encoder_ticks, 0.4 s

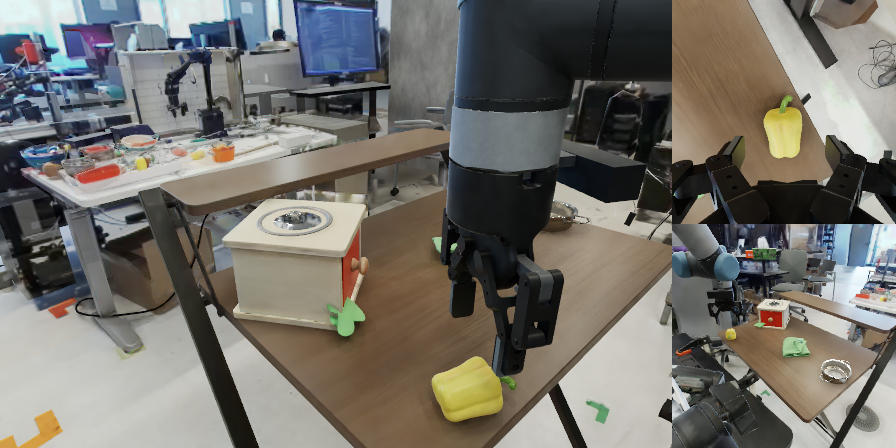R joints -166 -58 114 -146 -90 -223, 496 261 86, 0 -1 -100, -84 54 -1, 72. Camera 354 556 322, 69 -61 -39, -68 -73 -4
161,1392,3345,382,1022,-494,72

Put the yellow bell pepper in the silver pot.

159,1461,3343,318,1026,-525,70
